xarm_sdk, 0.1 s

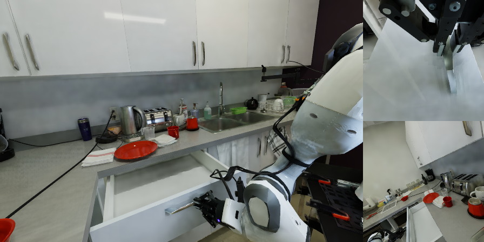R 594 272 -78, 94 -22 -25, 22 -15 96, 14. Camera 371 700 380, 51 -83 -24, -86 -50 -8
arm.set_servo_cartesian([594.3, 272.4, -78.3, 104.5, -5.3, 75.2])
arm.set_gripper_position(134)

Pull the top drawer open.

arm.set_servo_cartesian([566.2, 294.1, -77.3, 104.4, -5.4, 74.9])
arm.set_gripper_position(0)
